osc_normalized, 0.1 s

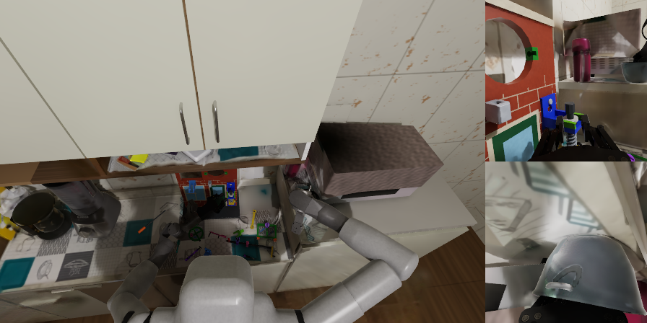R 490 -362 261, 45 -39 -80, 47 87 -16, 6. L 534 32 220, 53 -80 27, -84 -55 2, 25. Camera -78 -32 1231, 63 -2 -77, -1 -100 2

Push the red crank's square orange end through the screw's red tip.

[-0.012, 0.009, 0.053, 0.006, -0.024, 0.034, 1.00, 0.000, 0.000, 0.000, 0.000, 0.000, 0.000, 0.31]
